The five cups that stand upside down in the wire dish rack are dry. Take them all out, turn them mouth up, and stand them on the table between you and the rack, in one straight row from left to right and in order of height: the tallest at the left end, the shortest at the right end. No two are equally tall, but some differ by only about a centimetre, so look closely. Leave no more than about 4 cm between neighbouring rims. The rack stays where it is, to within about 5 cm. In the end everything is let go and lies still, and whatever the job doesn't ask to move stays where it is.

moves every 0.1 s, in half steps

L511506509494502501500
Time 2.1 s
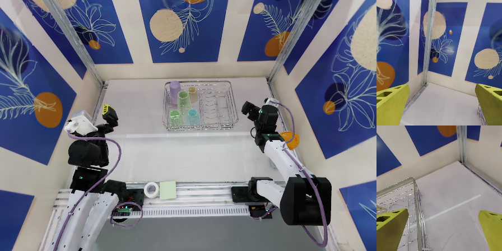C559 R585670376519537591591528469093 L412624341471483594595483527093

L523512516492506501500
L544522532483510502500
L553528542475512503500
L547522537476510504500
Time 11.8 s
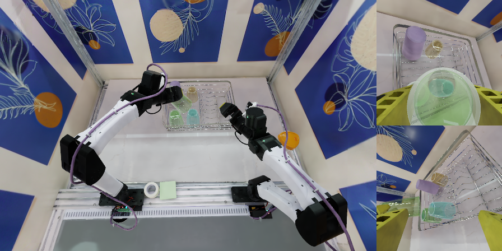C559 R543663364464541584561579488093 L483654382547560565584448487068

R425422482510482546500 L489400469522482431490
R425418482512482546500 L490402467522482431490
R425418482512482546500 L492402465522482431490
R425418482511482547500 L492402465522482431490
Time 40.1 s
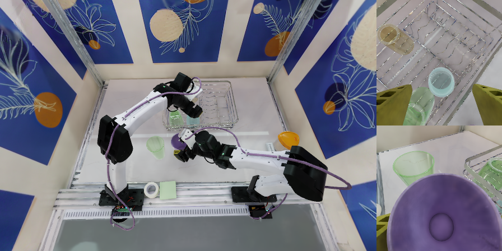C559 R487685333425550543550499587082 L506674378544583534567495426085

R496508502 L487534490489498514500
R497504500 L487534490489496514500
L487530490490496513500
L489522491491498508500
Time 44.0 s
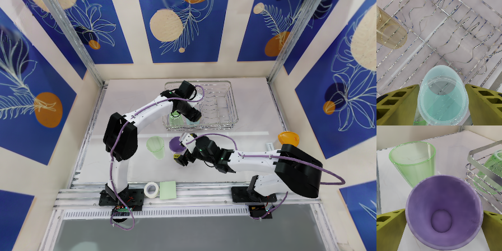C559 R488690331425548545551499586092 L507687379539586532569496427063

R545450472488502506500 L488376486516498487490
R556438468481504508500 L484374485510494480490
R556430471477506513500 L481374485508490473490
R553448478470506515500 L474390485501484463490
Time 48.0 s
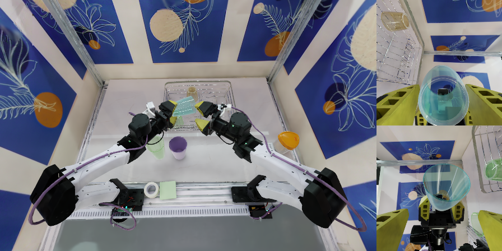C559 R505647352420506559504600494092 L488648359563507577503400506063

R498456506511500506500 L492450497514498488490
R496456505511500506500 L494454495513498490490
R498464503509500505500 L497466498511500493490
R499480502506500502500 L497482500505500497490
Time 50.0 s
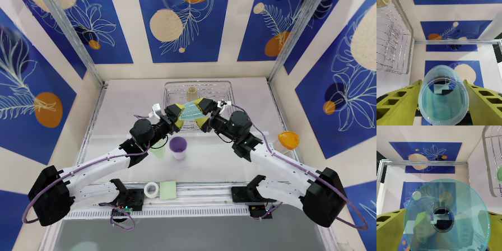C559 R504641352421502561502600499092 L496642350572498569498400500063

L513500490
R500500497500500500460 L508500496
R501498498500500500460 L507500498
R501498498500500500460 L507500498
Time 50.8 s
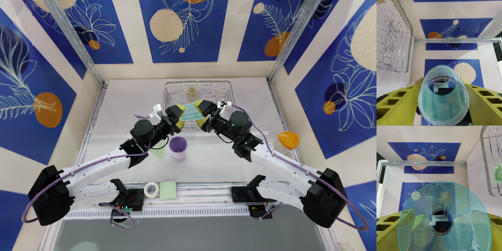C559 R504642352421503561503600499074 L497642349573498569498400500064

L504500498499502502532
L503500500499502502527
R500496500
R500494500
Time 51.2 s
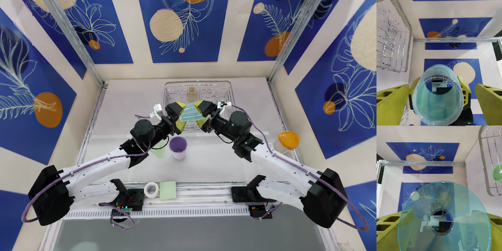C559 R504642352421504561503600498074 L498641349573498568497400499093

R500494500 L500506503
R500494500 L500508503
R506494502 L490508497
R513494503 L480506490
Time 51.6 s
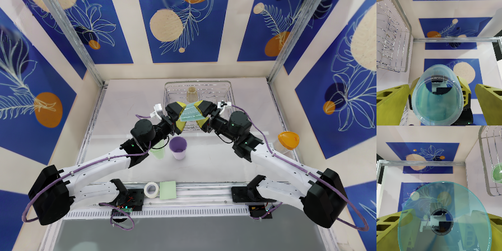C559 R504642352421504561503600498074 L498641349573498568497400499093

R528494507 L462510480501502506500
R544496509 L443512473501504508500
R548506504505494497490 L442528480500508520500
R542522495506490489490 L455550490498516532500
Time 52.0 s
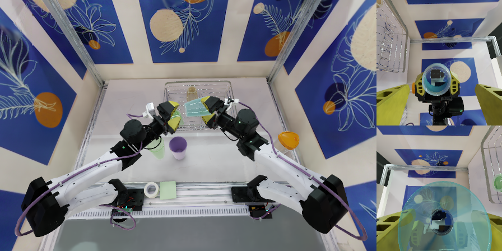C559 R511638355424500565501600502074 L490637347574495567498400495093

R523548480509484476490 L475570503497524546500
R512570471509480466490 L488574509496530553500
R502586466511478460490 L495562509499534553500
R502592466513478457490 L500554510502538552500
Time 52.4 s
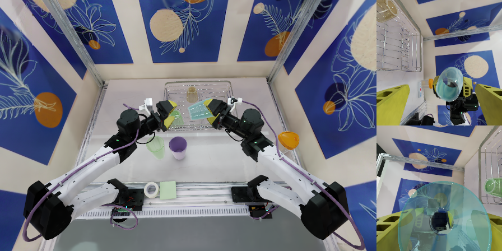C559 R514641353420503560513598511074 L487643351579511560519402494093

R501594463516478454490 L497560508501538554500
R504590462517480452490 L493562505501538554500
R505588461519480454490 L492562504499538553500
R507590462519480454490 L489564504499536553500
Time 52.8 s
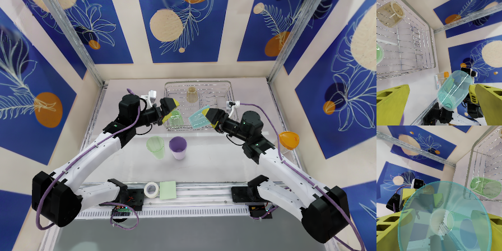C559 R515648349418511556529593523074 L486647356582527550537408488093

R507596462516480454490 L486566504498536554500
R509596463516480454490 L483566502498536554500
R509596463516480454490 L479566501496536553500
R508594461516480454490 L477566500496534553500
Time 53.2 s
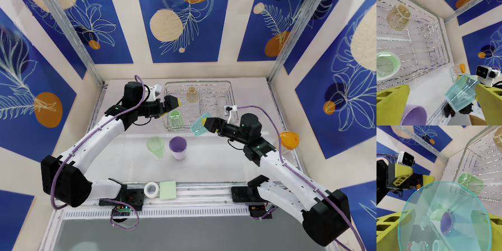C559 R516657345418523553547580538074 L485652362579547538558422476093

R508592461516480454490 L477568497493534553500
R509592459516480454490 L474568497493534553500
R508594461516482454490 L470568499493532553500
R510596462516484451490 L463568501494530556500
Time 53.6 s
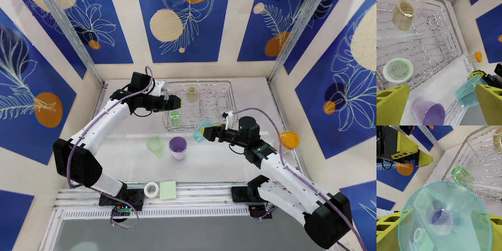C559 R516664341419532549556564552074 L485656367573563528568437463093

R513598464516486451490 L460568499493528558500
R514596466517486452490 L459568501493528558500
R519596466517486452490 L458568498491528559500
R519594466517488452490 L460568496491530559500
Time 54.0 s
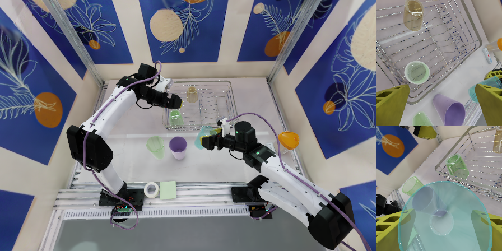C559 R516671337422541548562548562074 L483660372561575523575453454093

R519592469518488451490 L459568493491530559500
R519592469518488451490 L465570490490530561500
R514592476517490452490 L474576487490530561500
R509586482516492454490 L480578487488528557500
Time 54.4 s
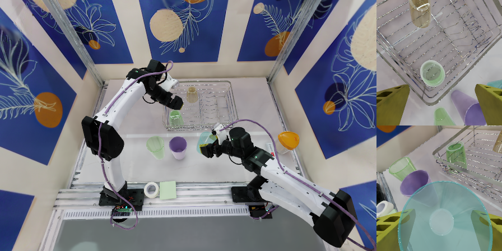C559 R516679333428550548564524573074 L482667378543588519577476441093

R509574489511494463490 L479570478487522548500
R507568498506498467490 L479562478487518543500
R504564501504498472490 L479552478487514536500
R499558502503498474490 L482548481490512533500
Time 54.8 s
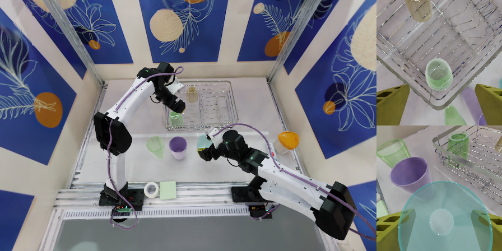C559 R515685332433556549564510576074 L483673379531594517574488434093

R498546503503498480490 L482548478486510530500
R496536505505500484490 L482546478486508527500
R496526505506500489490 L482540478486506524500
R495522506505500491490 L480538477486506524500
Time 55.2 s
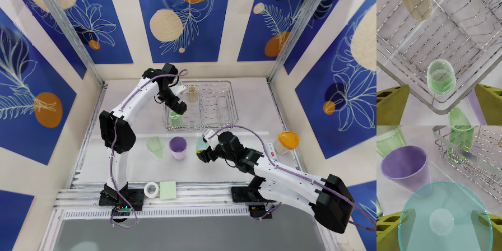C559 R514689332437560549564504577074 L484676380526595517572493431093

R494522508505500491490 L482538478486506524500
R491522508503498490490 L483540476486508524500
R492518507503500492490 L481538472485506522500
R495510506 L478534470485504519500
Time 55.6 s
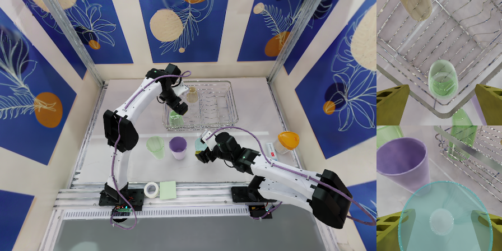C559 R514691332439562549563501578074 L485678381522596517571496429093

R498502506 L478528470486502517500
R498504506 L478528470485502516500
R499504504 L478528470485502516500
R499504504 L479526468485502516500
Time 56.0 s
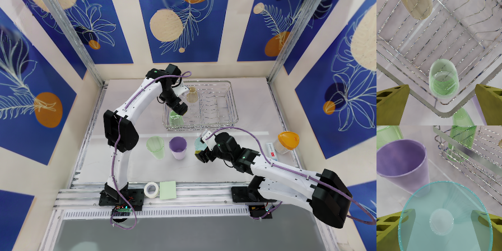C559 R513691333439561550563500577074 L484678381521596517570497429093

R498506503 L482526471484502513500
R499506502 L486522476487500510500
R500504500 L490516484491500505500
L492508491495500503500
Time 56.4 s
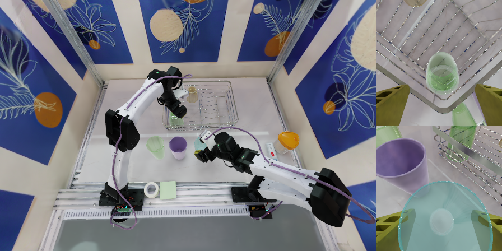C559 R513691333439562550563499577074 L482680378516598512570497429093

L497504495
L497504498
L498504499
hold
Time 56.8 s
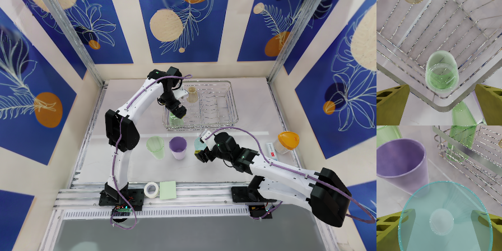C559 R513691333439562550563499577074 L482681378515598511570497429093

hold
hold
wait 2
R494510501 L500514500
R489518501 L500528500500500500500
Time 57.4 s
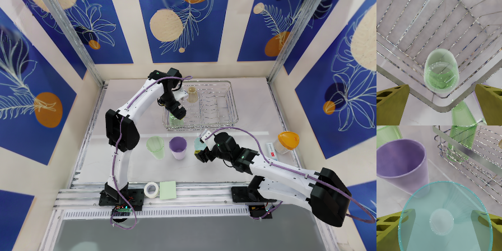C559 R513691333439561550563499577073 L481684376514599507570496429093

R483532502 L503544502
R483544502500500500490 L510544516507500495500
R492548501 L515536522511500493500
R499548502 L519522528513500493500
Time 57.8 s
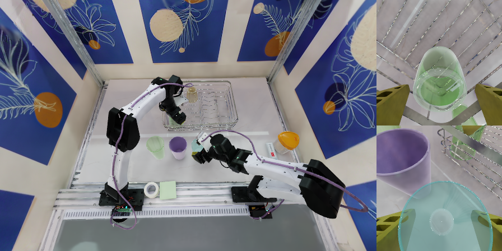C559 R510697333439562550562498579073 L481692376513599506570495428093

R502538501 L511512519509498495500
R502530501 L505506509505498497500
R503522500 L502502504
R505518497
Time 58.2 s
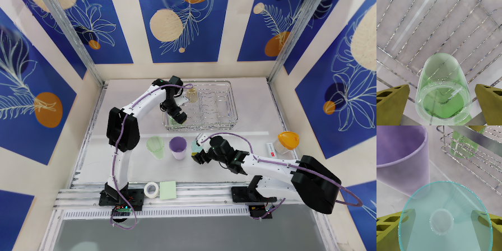C559 R509699334438560551562498578073 L482694377514599509570496428093

R507516495
R509518495
R511520493 L500496500
R511522493 L498494499
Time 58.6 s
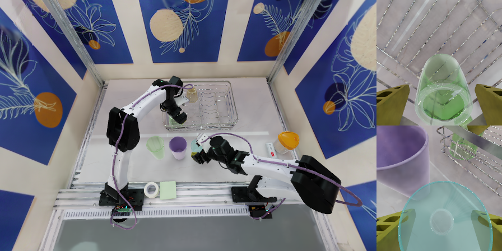C559 R509699334438560551562498578073 L482694378515599509570496428093

R509518495 L498494499
R505512497 L500494497
R503506500497502500521 L500494497500498500460
R502504501499502502521 L500494497500500500460
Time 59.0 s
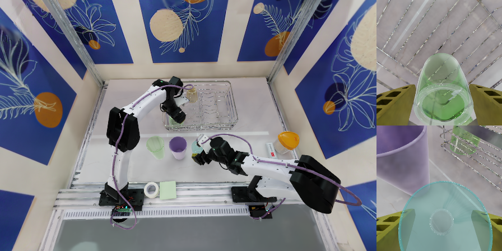C559 R510701334439561550562498578083 L482695377514599508570496428073

R502502501500502500519 L500492500501498498460
L502492501501500498460
R503504500 L502492501501500498460
R501504498 L502492501501500498460
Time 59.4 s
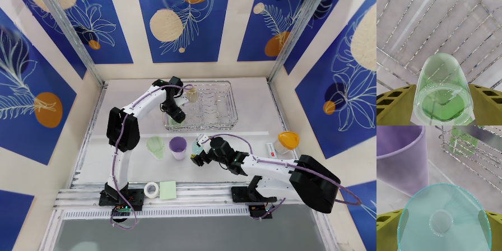C559 R510701334439560551563498577092 L482695377514599508570496428071

R505498494 L500480500504500498490
R510494490 L498468499
R523478480497500500500 L498438496509500495490
R534462470 L497408495513500493490
R543442462493502505500 L498378496518498486490
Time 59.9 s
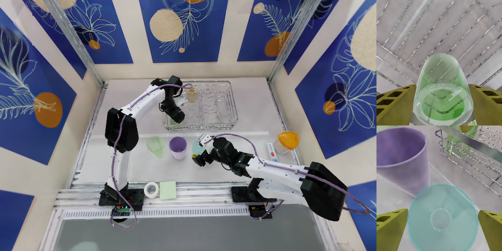C559 R512695332437557553564499577092 L481690375514599508570496429071

R549438457488502506500 L498360499521498483490
R548436459481504508500 L502368501519494476490
R543428462476504511500 L501384498512490471490
R531430474471504520500 L501410496503484461490
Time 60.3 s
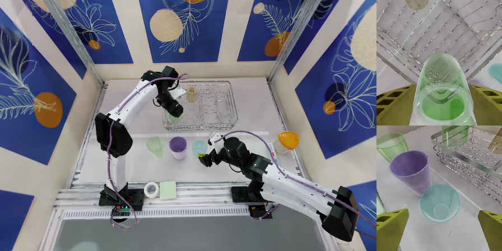C559 R519684329436554554567506574092 L480674374522596516572495430071

R523438477467504525500 L502426497496480453490
R514454483465502531500 L510432497494476447490
R506454487466502537500 L513436493492478443490
R500446490467502542500 L521440493493478441490
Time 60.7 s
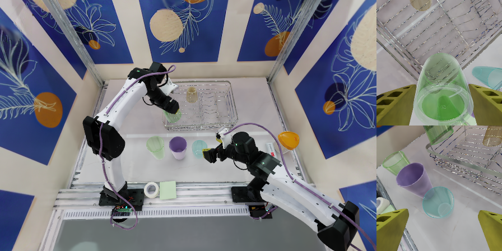C559 R523679329433553552571526565092 L477668372537592512578477442071

R493436492471502546500 L527436501498478438490
R491428493472502549500 L531434506501478437490
R489422494475502551500 L531430509502478436490
R490414500478502551500 L533428510504478434490
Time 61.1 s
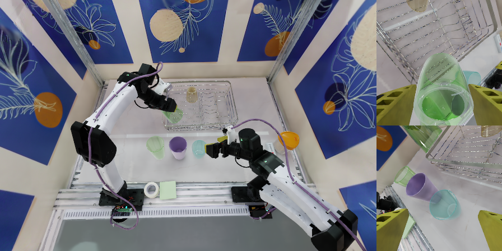C559 R524677330428550549570547554092 L477665369552584512579458455071

R490408503481502554500 L533428510504478434490
R490406503482502555500 L533426510505478435490
R490406503482502555500 L534422512506478434490
R489406501483502553500 L534420512509478433490
